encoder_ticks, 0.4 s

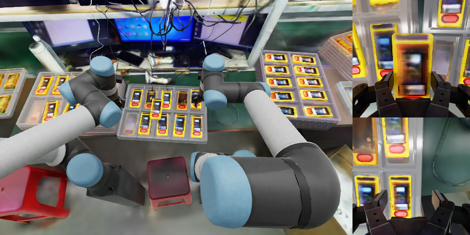R joints -183 -109 137 -118 -90 2, 315 -187 142, 0 0 -100, -9 -100 0, 68. L joints -223 -116 136 -103 -82 -39, 302 258 164, 1 18 -98, -6 -98 -18, 55. Camera -171 -40 925, 48 -1 -88, -3 -100 0
-33,811,3603,708,1022,2073,68,-485,729,3593,873,1119,1600,55

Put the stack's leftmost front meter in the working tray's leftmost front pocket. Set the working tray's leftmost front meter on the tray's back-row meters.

-33,811,3603,708,1022,2073,68,-589,828,3661,716,1103,1506,44
